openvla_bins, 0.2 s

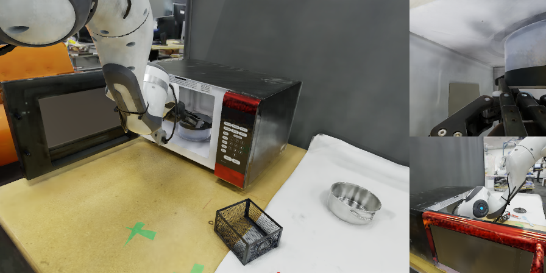R -2 -43 882, 74 29 61, -48 -41 78, 5. Camera 458, 8 -90 -43

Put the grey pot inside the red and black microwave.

128 128 128 128 128 128 0
